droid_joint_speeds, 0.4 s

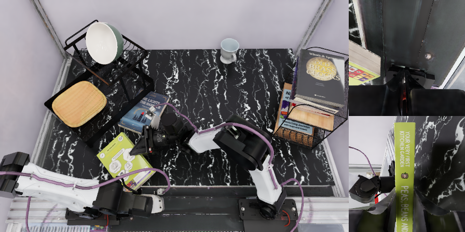R joints 54 121 59 40 -35 60, 191 172 85, -2 96 -29, 30 -27 -91, 23. L joints -99 56 29 -56 -9 -14, 4 188 43, 15 -15 -98, -98 -12 -13, 0. Camera -172 10 975, 50 1 -86, 1 -100 -1

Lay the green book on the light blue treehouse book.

[0.00, 0.00, 0.00, 0.00, 0.00, 0.00, 1.00, 0.00, 0.00, 0.00, 0.00, 0.00, 0.00, 1.00]
